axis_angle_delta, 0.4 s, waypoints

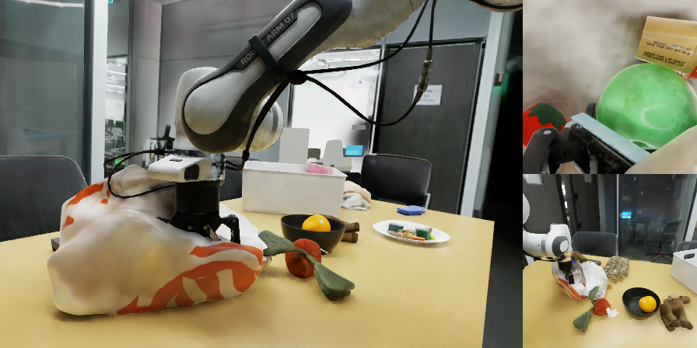R 569 103 39, -4 1 -100, -58 -81 1, 88. Camera 144 500 296, 59 -79 -12, -79 -61 8

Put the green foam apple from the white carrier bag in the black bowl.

position: 0.1 -0.3 -0.3; rotation: -0.38 -0.89 0.27 2.1; gripper: 4.4
